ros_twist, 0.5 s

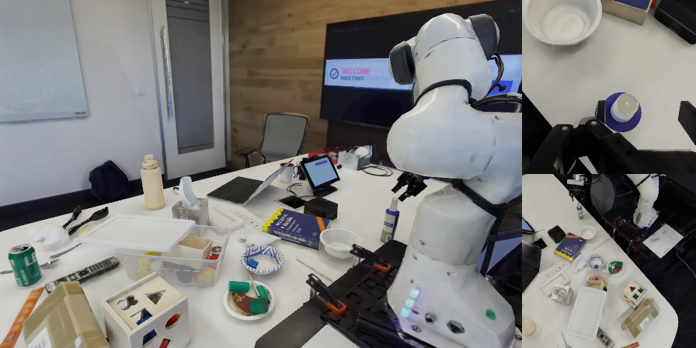R 284 -533 202, 45 38 -81, 68 -73 3, 70. Camera -97 557 635, 69 -65 -33, -68 -74 3

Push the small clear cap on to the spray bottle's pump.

twist: {linear: {x: 0.000, y: 0.000, z: 0.084}, angular: {x: 0.01, y: -0.01, z: -0.01}}
gripper: {position: 0.070}
